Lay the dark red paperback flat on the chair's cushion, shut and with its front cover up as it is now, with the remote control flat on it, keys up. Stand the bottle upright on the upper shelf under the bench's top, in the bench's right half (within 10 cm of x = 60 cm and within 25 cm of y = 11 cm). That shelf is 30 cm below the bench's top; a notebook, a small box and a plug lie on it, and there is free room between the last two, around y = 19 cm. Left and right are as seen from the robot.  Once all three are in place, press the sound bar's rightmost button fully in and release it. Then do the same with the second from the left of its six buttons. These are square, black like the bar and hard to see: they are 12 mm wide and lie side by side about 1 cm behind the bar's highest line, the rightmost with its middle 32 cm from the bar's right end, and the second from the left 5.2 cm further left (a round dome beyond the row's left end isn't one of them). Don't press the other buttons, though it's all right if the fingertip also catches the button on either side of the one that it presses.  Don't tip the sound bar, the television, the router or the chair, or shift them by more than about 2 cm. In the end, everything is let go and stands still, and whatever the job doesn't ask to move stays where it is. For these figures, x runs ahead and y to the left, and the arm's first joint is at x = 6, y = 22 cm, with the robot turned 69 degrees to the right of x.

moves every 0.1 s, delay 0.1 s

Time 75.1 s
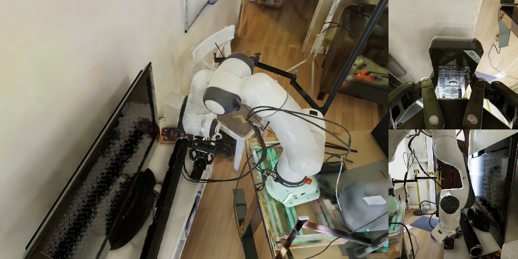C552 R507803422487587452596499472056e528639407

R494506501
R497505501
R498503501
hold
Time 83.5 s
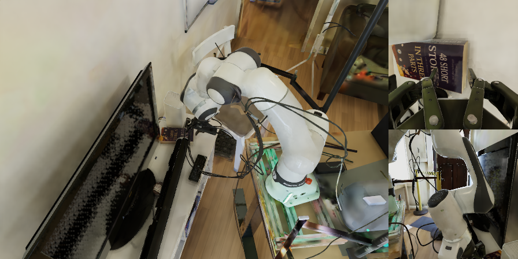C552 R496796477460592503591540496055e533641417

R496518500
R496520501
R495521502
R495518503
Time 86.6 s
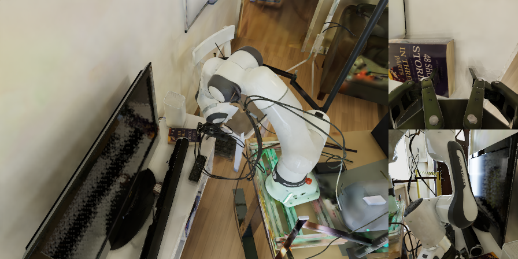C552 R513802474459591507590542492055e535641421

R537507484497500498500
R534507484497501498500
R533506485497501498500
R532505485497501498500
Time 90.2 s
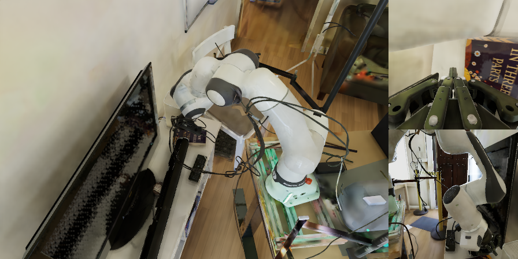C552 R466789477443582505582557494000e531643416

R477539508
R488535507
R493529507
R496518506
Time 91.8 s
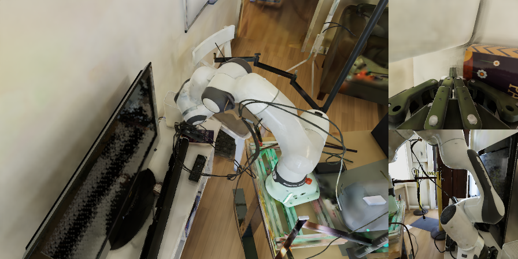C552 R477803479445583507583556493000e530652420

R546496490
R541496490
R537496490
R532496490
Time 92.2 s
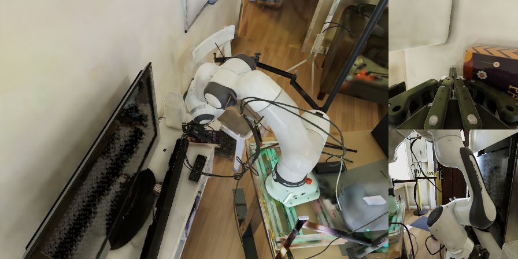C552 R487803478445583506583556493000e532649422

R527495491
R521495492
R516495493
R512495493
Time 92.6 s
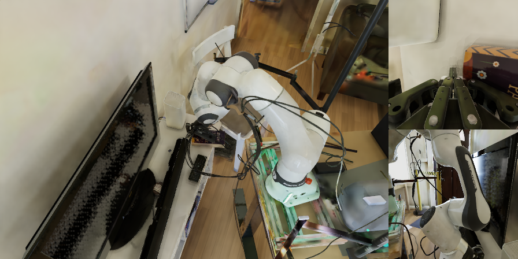C552 R491803477445583506583555493000e533647422

R510495494
R508495496
R505496498
R502497499
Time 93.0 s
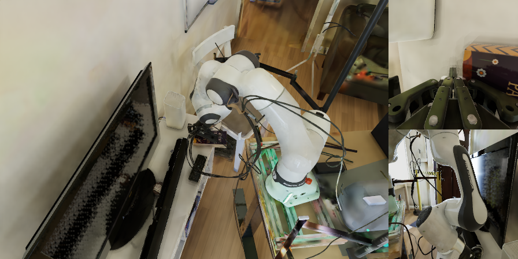C552 R493803476445583505583555492000e534646422

R499498500
R498498500
R497499501
R497499501
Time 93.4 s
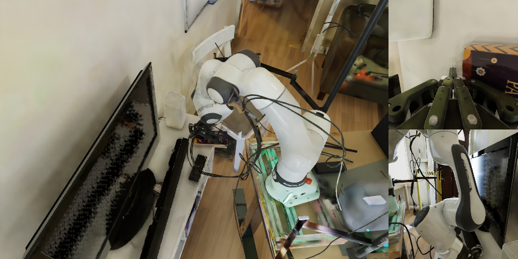C552 R494802476444583505583556492000e534645423

R497499501
R497499501
R497500501
R498500500
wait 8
R498492500
R497482501
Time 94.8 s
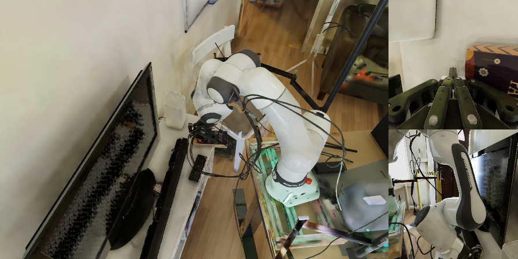C552 R493801476444583505582556493000e535644422

R497464499499500499500
R499450496497500497500
R505443487491502493500
R509442479486503490500
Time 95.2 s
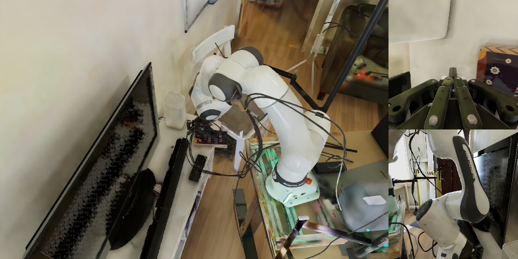C552 R491792476445583502583555493000e537638420

R514448470481503487500
R519456465479504484500
R526464461478503479500
R529470457478502475500
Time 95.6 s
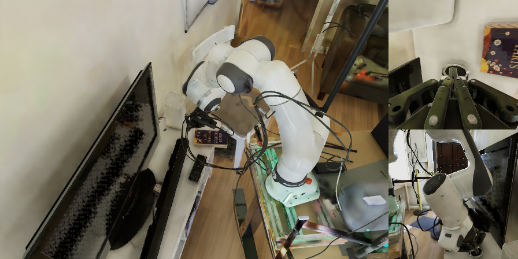C552 R494777467460590482591538484000e542626414

R535474454480499469500
R539477454483497465500
R545481456490492459500
R548484460495488456500
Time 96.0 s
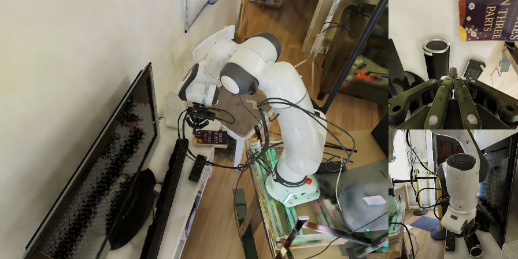C552 R503771456489593466599507488000e542621406

R549489467502484455514
R548493475508481455512
R546500485513478457518
R545505493516475458509
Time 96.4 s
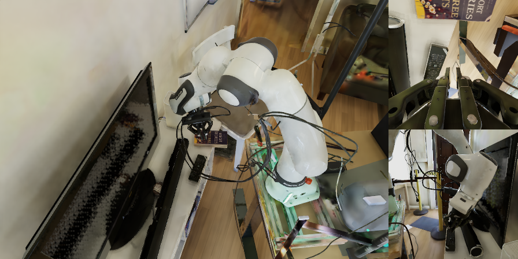C552 R517768444537589472593464509014e536622394

R542510500519472461518
R540512505521470462510
R537514509522468465519e465549442
R535515512523466467511e469554438
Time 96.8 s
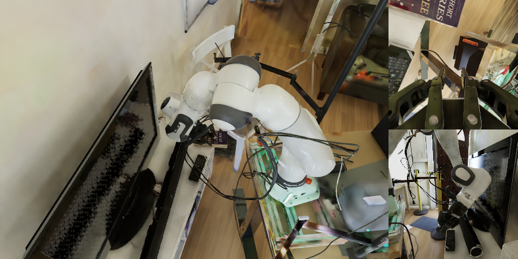C552 R528771441571571503567431527032e528631379

R533517515524464470519
R530520516523462473511
R526527519523459477519
R524532520521457480511
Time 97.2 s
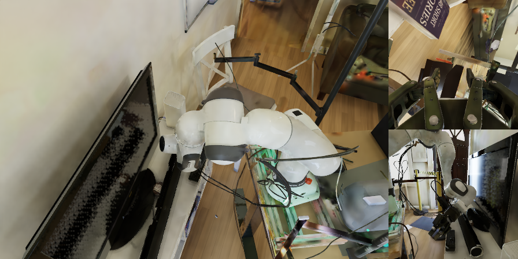C552 R537777443578544545532411532052e522646360

R520538522519455485519
R516541524517455489512
R508541526514458495514
R500540526510462500506
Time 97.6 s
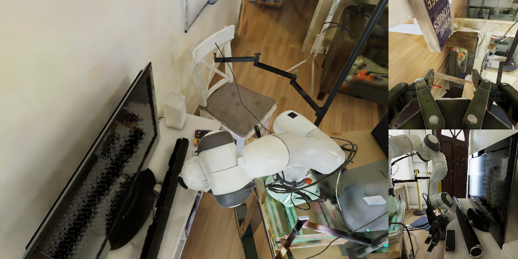C552 R543789446554526580506404528071e524668339

R491534525507469504500
R486527523505476507500
R485519519503483507500e519543484
R483514517502487507500e512530493
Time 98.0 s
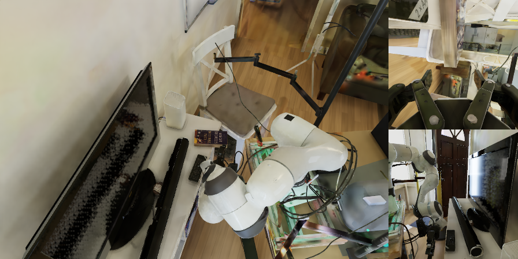C552 R541800451527524593501403525075e532687326

R486508513501492506500
R489503510501496505500
R492500508501498504500
R494499506501499503500
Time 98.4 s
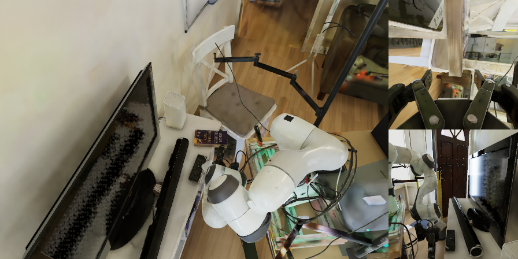C552 R539802453523525594503403525075e533691325

R495500506501499503500
R496500506501499502500
R497500505
R498501504
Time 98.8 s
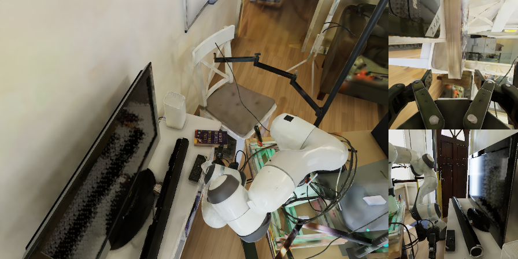C552 R538801454522524595504403524075e533691325

R499501502
hold
hold
hold
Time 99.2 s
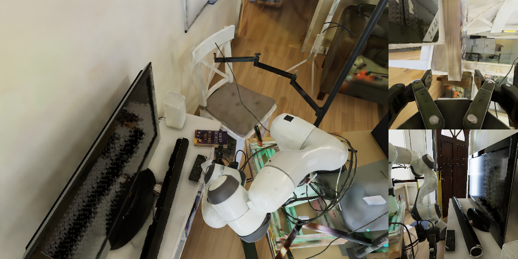C552 R538801454521524595504403524075e533692325

hold
R503502509
R505504518
R507507527
R508509533
R507510531e487517523
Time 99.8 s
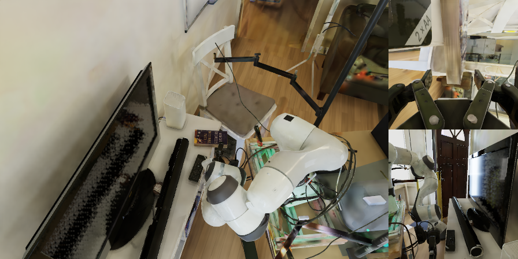C552 R539802460521524595504403524075e532695328

R505509527e487513524
R503507517
R500505508
R498503502
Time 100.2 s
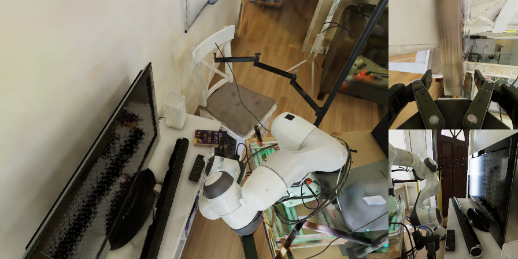C552 R541804467522524595504403524075e530699333

R498502499
R499501498
hold
hold
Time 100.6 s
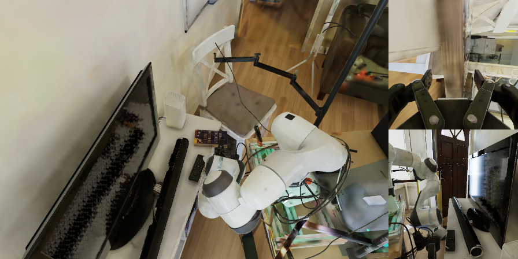C552 R541804467521524595504403524075e530699333

hold
R500495499500500501460
R500490499500500500460
R500477499500500500460
R501465498500500500460e495470495
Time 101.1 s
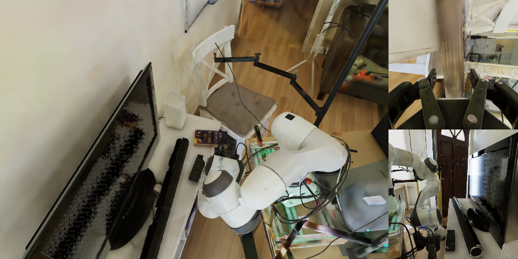C552 R540803467521524595504403523047e529697333

R501452505500503500460e487457502
R502443511500507501460
R507445529500514501467
R514452546500520500470
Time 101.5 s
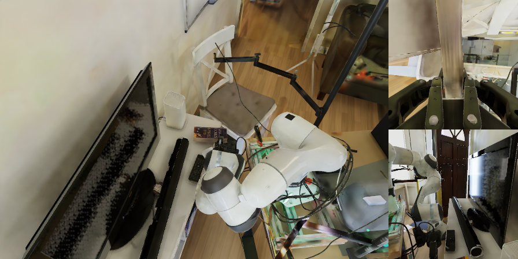C552 R539790473524522595506402521030e524690339

R521465561499523498470
R525476570499524498470
R524485573499523498490e469475596
R521491573499522499490e478481597
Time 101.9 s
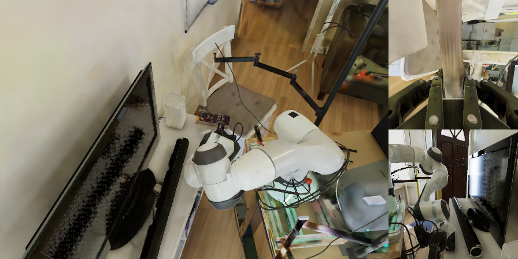C552 R546783494543523588510403520030e517684359

R519496572499520499490
R518497571498519499490
R518501570497517500490
R519504569496516500490
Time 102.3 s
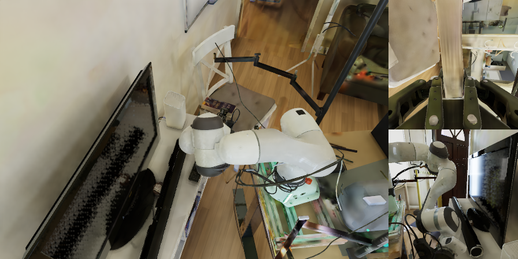C552 R552784513555524580514403520030e514683383

R521513567494514500490
R522520566492513500490e525503586
R524534559489510501490e532508583
R524546553486508502490
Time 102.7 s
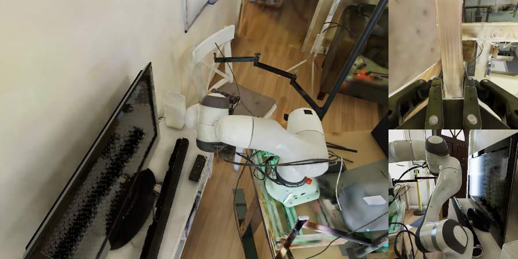C552 R560789533564531571519405525030e520684407

R527553546484505503490
R528556543483502504490
R528559537482500507490
R527560533483498509490e556524556
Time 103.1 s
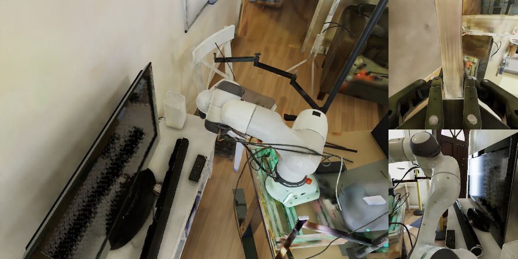C552 R572805545565545561525411539030e533688428

R520555526486497509490
R513549521488496509490
R503541515492496507490
R496535510495495505490
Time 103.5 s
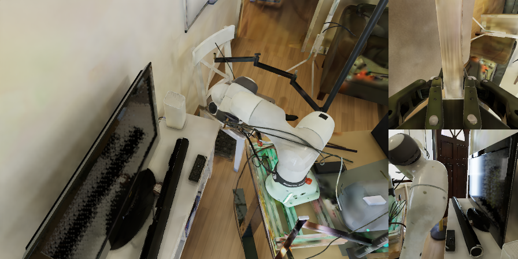C552 R581821550559559555533420550030e546695439

R491528507497495503490
R489523505498495502490e518517506
R489515505499496501490e514510506
R491507507
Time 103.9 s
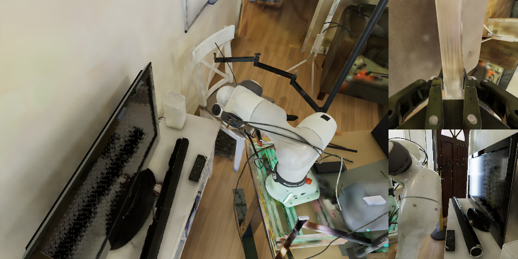C552 R581828550556562556533422553030e551699442

R492503507
R492503504
R492504502
R492503501
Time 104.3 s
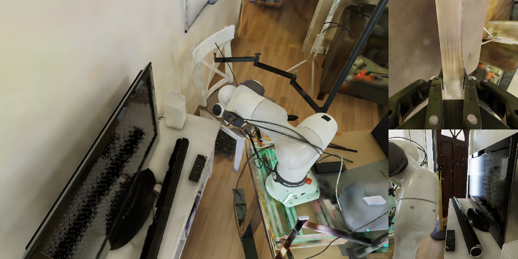C552 R581828552555562557533422553030e553700443

R493503501
R495503501
R497503500
R499502500
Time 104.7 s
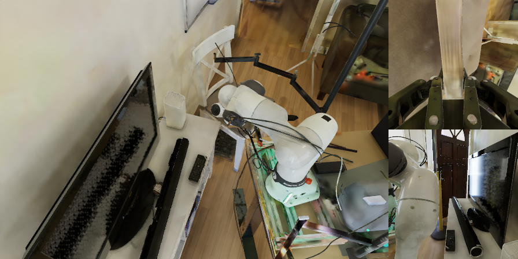C552 R579828552555562557534422552030e553700443

R500502499
hold
hold
R499507498498500500530
R498512497498500501531
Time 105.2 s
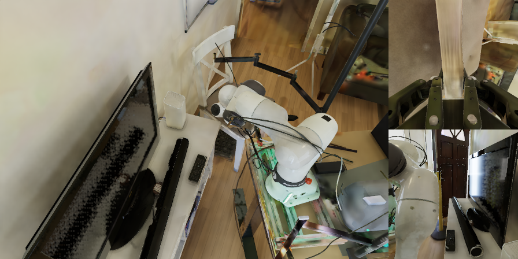C552 R579829552554562556534422553034e554701443

R496517495496500503530
R497518494496500503522
R497510495496501504513
R496503496496501504500e509491508
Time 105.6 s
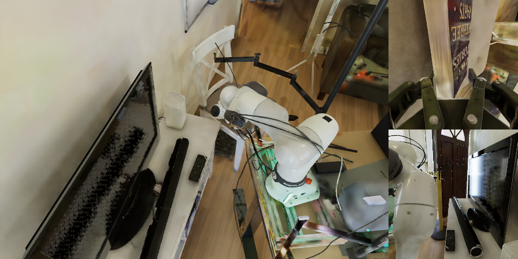C552 R577835549552566554536426557061e557702444

R493498494496501505500e505485509
R491495491495501505500
R487493486496501504500
R483493480496500504500
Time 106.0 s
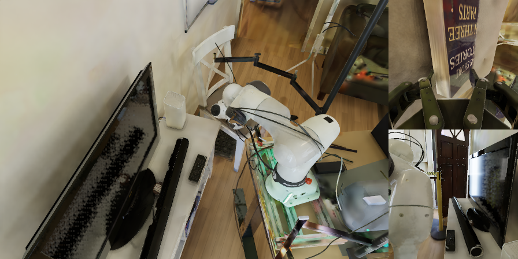C552 R574836548549570551540430559061e558701445

R483489476496500503500
R484484474496501502500
R486469475495502500500
R488455476495503498500
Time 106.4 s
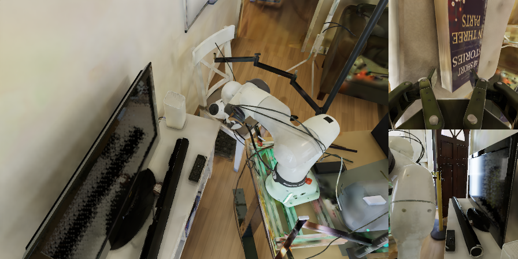C552 R568835545547573550541432561061e556696445

R480437478496513502500
R472424478498524507500e485416501
R462421466496534512500
R456423453493539517500
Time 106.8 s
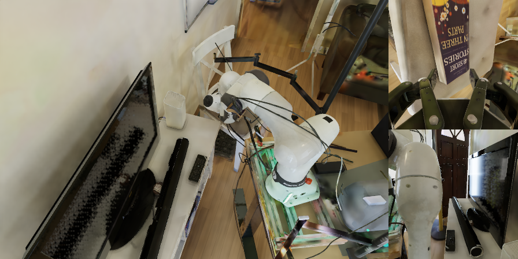C552 R559818546549576543555435552061e553681446

R458432435488540520500
R463440421485539521500
R470454407481535521500
R473466397479532520500
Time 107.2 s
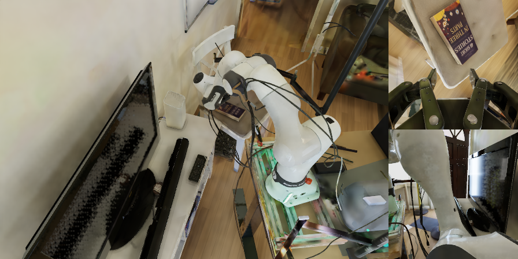C552 R543799533542589517585455529061e556660446

R477479389479528517506
R478487385479524515506e515447486
R480494383479522513507
R480497383480520512500
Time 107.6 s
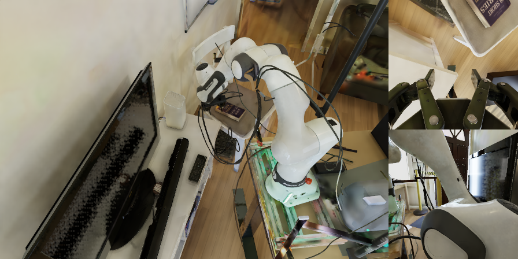C552 R532795508523597490597478511067e562647445

R480498385481519511505
R482498388482518510500
R484498390484518508505
R484498391485518507500e505475488
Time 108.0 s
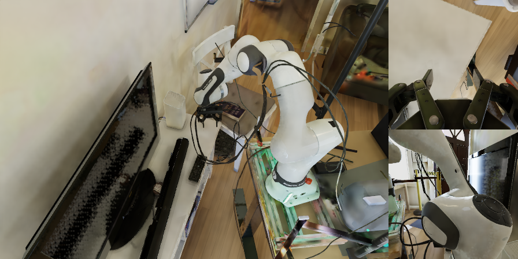C552 R522796481506595469600492497073e565641444

R484497391486517506505e502478488
R485496391486517505500
R487495396487515503500
R490494402489514502500
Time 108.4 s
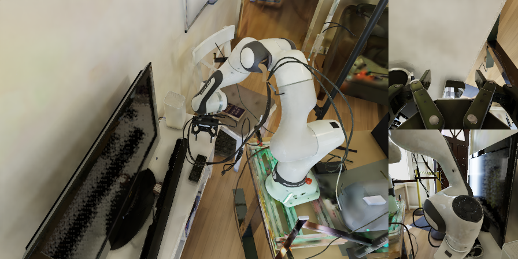C552 R511796454491590457598501481078e567638444

R496494416491512500500
R500495426492511498500
R506496440494509497500
R509497450495508496500
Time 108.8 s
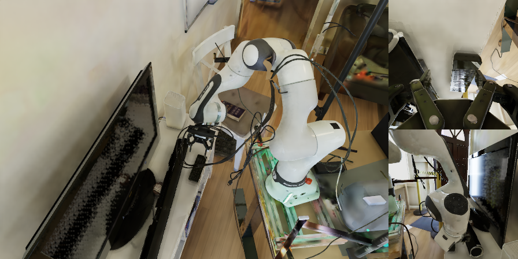C552 R504795437482586452596505472078e567638444

R514499461496506495500e495491493
R517500469496505494500e495492493
R518501474497504494500
R519501476498502495500
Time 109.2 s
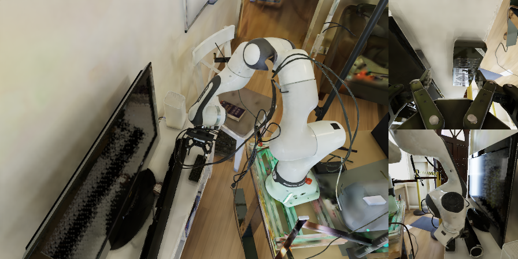C552 R502794433480585451595505469078e568637444

R519501476498502495500
R519501476498502495500
R517500478498501495500
R513499484499500496500
